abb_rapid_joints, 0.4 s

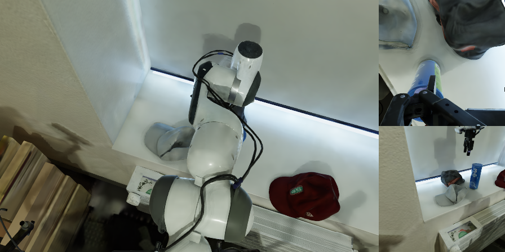R joints -2 23 -15 -93 9 121 112, 669 -175 272, 10 0 -100, 73 -68 7, 88. Camera 49 4 1311, 45 -1 -89, 0 -100 1
MoveAbsJ [-1.9,23.3,-15.4,-93.3,8.6,120.9,112.2], vmax, fine, tool0;
g_MoveTo 87.6;

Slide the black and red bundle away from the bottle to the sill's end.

MoveAbsJ [1.7,39.9,-9.9,-75.7,7.5,120.1,106.4], vmax, fine, tool0;
g_MoveTo 87.2;
